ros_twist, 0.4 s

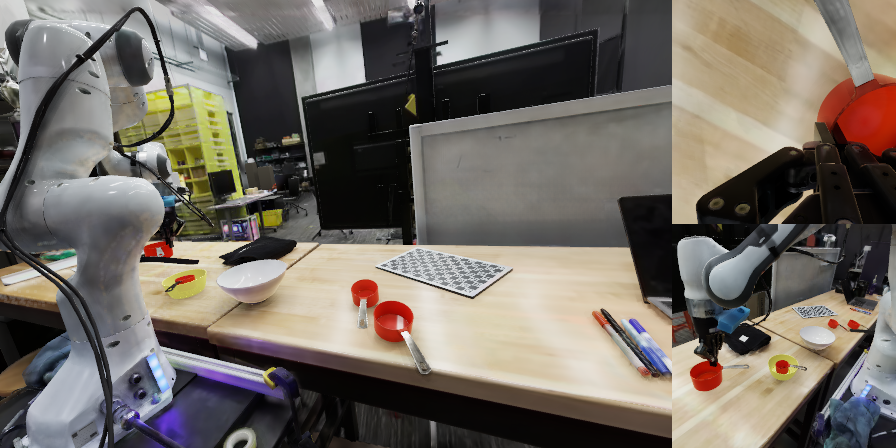R 434 392 104, -4 5 -100, -48 88 6, 4. Camera -275 -558 339, 90 38 -23, 36 -92 -13

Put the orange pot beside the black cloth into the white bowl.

twist: {linear: {x: -0.018, y: -0.065, z: 0.054}, angular: {x: -0.02, y: 0.01, z: -0.05}}
gripper: {position: 0.000}
